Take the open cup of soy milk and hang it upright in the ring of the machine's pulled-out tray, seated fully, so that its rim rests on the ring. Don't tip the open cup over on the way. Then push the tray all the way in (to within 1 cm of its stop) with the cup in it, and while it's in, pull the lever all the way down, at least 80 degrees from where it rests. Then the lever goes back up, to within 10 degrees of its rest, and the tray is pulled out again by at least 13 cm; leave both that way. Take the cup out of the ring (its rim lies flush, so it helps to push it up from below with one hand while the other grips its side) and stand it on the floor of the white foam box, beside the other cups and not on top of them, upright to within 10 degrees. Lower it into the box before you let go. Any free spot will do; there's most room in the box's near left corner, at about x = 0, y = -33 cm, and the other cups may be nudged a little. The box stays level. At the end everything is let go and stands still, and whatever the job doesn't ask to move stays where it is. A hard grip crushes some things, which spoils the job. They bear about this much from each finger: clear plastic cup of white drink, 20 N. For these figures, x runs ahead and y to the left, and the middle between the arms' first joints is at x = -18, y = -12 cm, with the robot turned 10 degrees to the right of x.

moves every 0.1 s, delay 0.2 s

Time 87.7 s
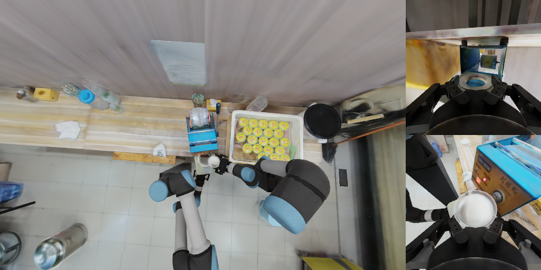C582 R520743233438577519529500596072 L500791218525494597403500525083

R521489506500479500500 L494503476
R517491505500483500500 L495502481
R517491505500484501500 L495502480
R518491506500484501500 L495502480
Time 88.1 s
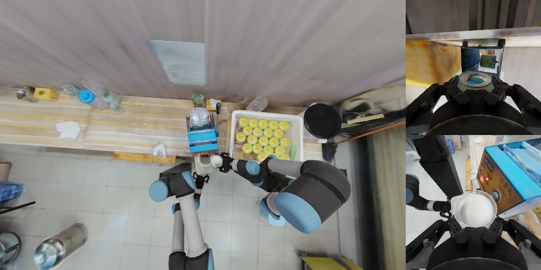C582 R525741234436577507511500599072 L498791213525494597403500525085

R519491507500483501500 L495503478
R518492507500485501500 L495502480
R519492507500485500500 L495503479
R520493507500486500500 L495502479
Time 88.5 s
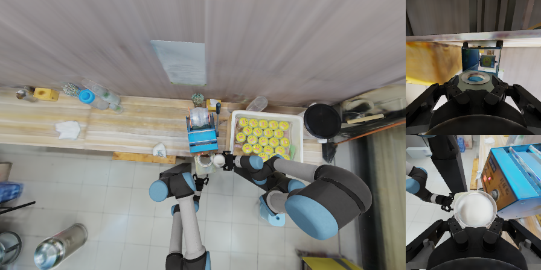C582 R530739236436577499498500600072 L497792208525494597403500525085

R521493507500486500500 L495503478
R522493507500485500500 L494503476
R518493507500488501500 L495502480
R518493507500489501500 L496501485
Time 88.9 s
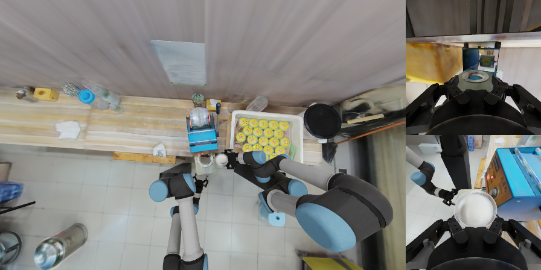C582 R534738237437577491485500599072 L496793203525494597403500525085

R519494507500490501500 L498500490
R520494508500491501500 L499500494
R522495508500491501500 L499500496
R523495508500491501500 L500500498
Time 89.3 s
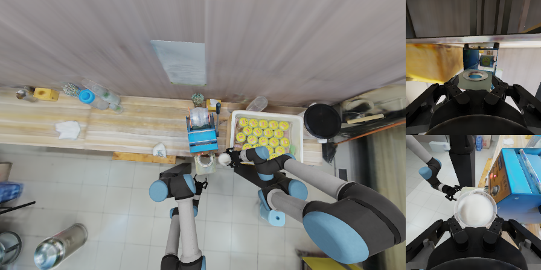C582 R539737238438577484476501597072 L495793200525494597403500525085

R523495508500491501500
R522495508501492500500
R522495508501493500500
R522496508501495500500
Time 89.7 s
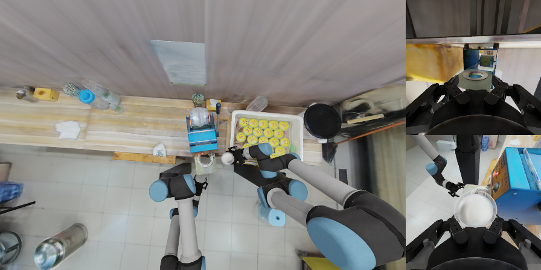C582 R545736240439577479468501595072 L495793199525494597403500525085

R523497508501496500500
R524497508500496500500
R524498508500497500500
R525498507500497500500
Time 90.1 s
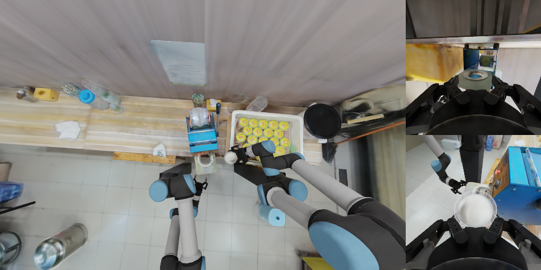C582 R550736241440577476464501593072 L495793199525494597403500525085

R525498507500497501500
R523498507501497501500
R523498507501497501500
R523498507501497500500
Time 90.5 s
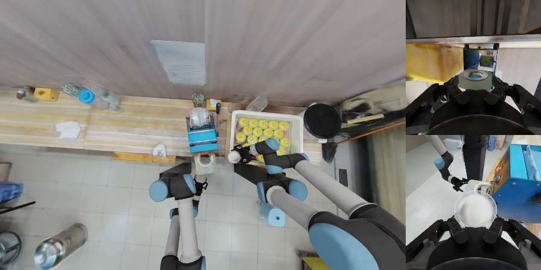C582 R555736242441577474461501592072 L495793199525494597403500525085

R523498507501497500500
R524498507500497500500
R525498507500497500500
R525499507500497500500
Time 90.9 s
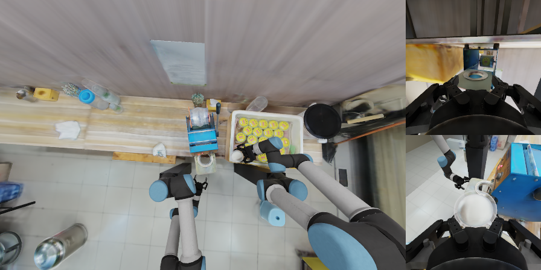C582 R561736243441576473459500591072 L495793199525495597403500525085

R525499508500497500500
R523499507501497500500
R521503507501497500500
R519508506
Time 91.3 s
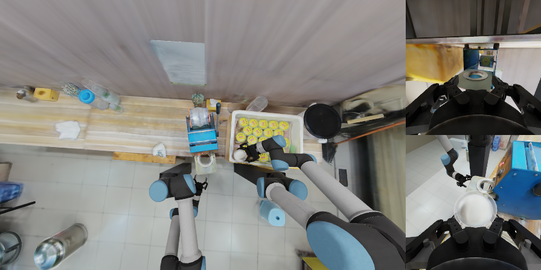C582 R567736245442576471456501590072 L495793199525494597403500525085

R517512506501497500500
R516515505
R516518504
R516519503500498500500
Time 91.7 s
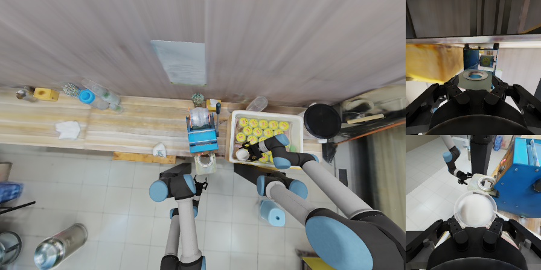C582 R571737246443577470454500589072 L495793199525494597403500525085

R516519503499498500500
R512521502
R509522501
R506523501500498500500
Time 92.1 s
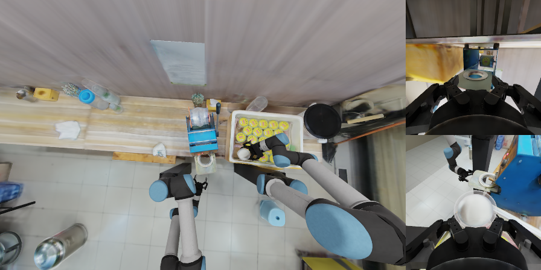C582 R575742247443577470452500588072 L495793199525494597403500525085

R505524500
R504524500
R503525500
R503525500
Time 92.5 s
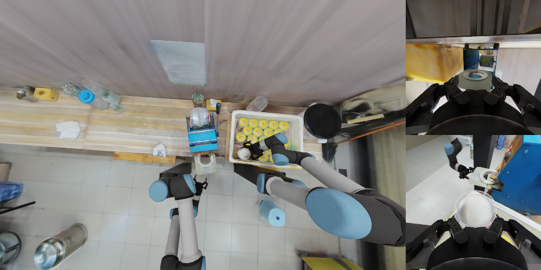C582 R577747248444577469451500587072 L495793199525494597403500525085

R503523500
R503522499
R502520499
R502518499
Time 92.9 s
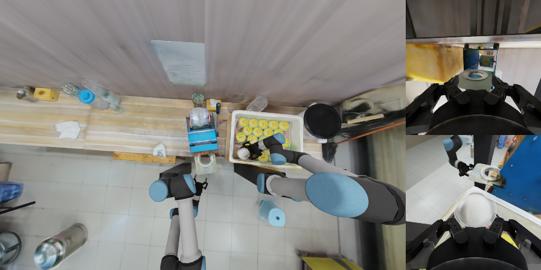C582 R577753248444577469451500587072 L495793199525494597403500525085

R502516499499499500500
R502515499
R502514500
R502512500
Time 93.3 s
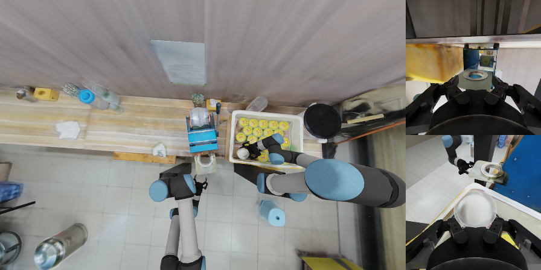C582 R578758248444577468450500587072 L495793199525494597403500525085

R502511501
R502510501
R502509502
R501508502
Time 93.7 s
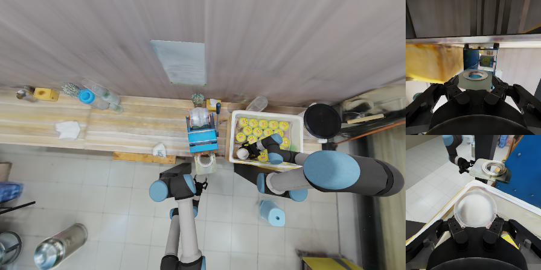C582 R578761248444576467450501587072 L495793199525494597403500525085

R501507501
R501507501
R501506501
R501505501
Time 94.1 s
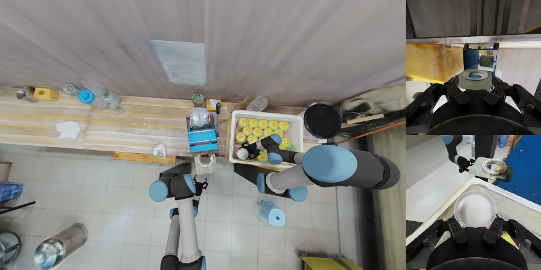C582 R578763248444576467450501587072 L495793199525494597403500525085

R501505501
R501504501
R501504501
R502504501
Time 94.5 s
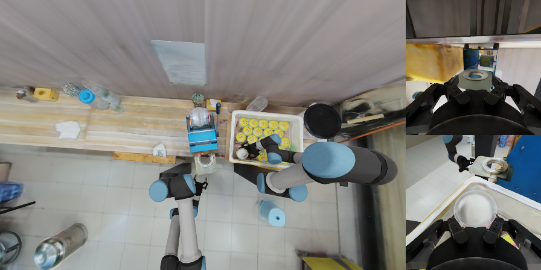C582 R578764248444576467450500587072 L495793199525494597403500525085

R502504501
R502504501
R501504501
R501504501
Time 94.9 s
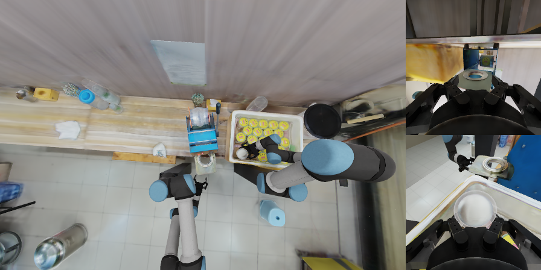C582 R579765248444576467450501587072 L495793199525494597403500525085

R501504501
R501504501
R501503501
R501502501
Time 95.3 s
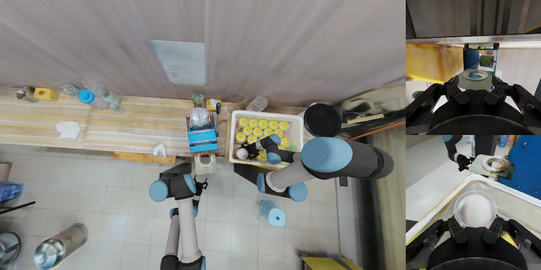C582 R579766248444576467450501587072 L495793199525494597403500525085

R501501501
hold
hold
hold
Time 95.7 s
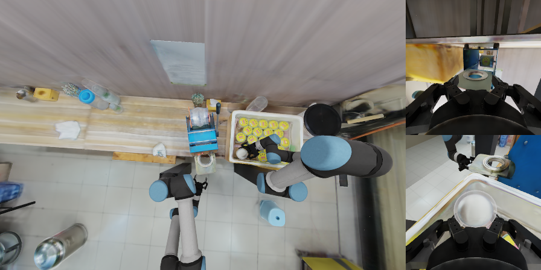C582 R579767248444576467450501587072 L495793199525494597403500525085

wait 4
R499506499
R498512499
R497517498
R497521498
R496523498
R496524497
R496524497
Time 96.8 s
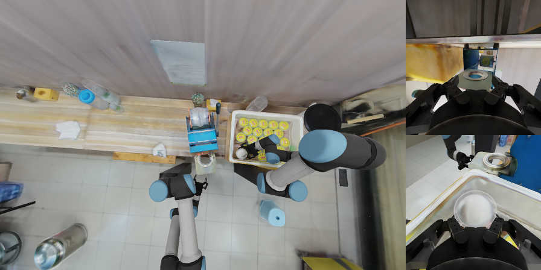C582 R579770248444576467450501587072 L495793199525494597403500525085

R496524497
R496518498
R497517498
R497516499
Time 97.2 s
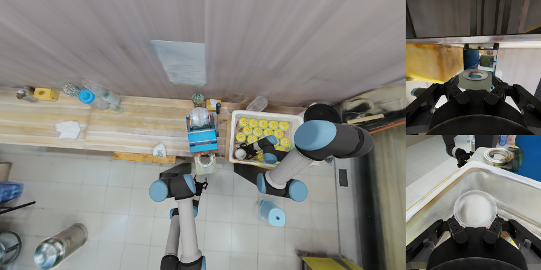C582 R578776247445577467450501587072 L495793199525494597403500525085

R498516499
R498516499
R498515499
R498514499
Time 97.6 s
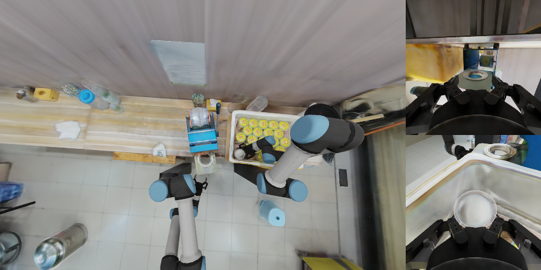C582 R578780247445577467450501587072 L495793199525494597403500525085

R498513499
R498511499
R498510499
R498509499
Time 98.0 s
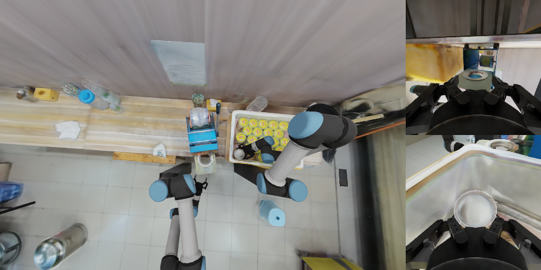C582 R577783247445577467450501587072 L495793199525494597403500525085

R499508499
R499508499
R499507499
R499506500
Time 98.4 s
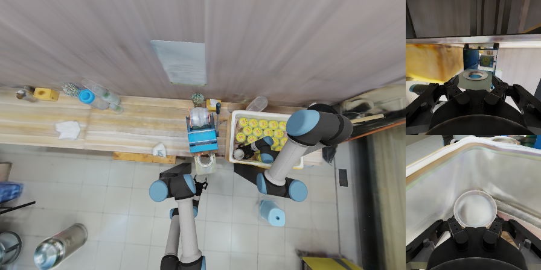C582 R577786247445577467450501587072 L495793199525494597403500525085

R499505500
R499505500
R499505500
R499504499
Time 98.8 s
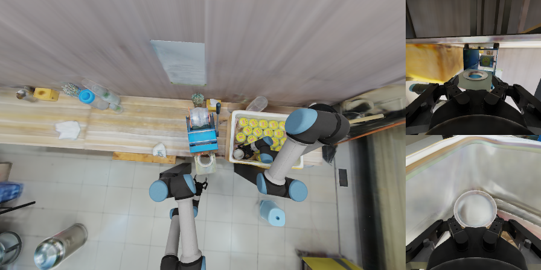C582 R577787247445577467450501587072 L495793199525494597403500525085

R499504499
R499504499
R499504500
R499504500
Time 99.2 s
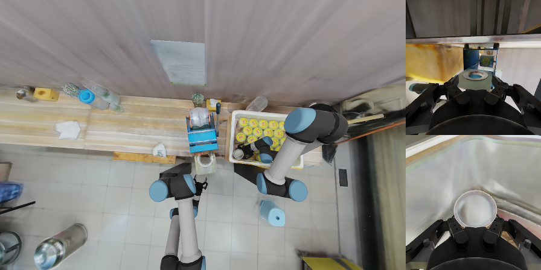C582 R577788247445577467450501587072 L495793199525494597403500525085

R499504500
R498504500
R498504499
R498503499
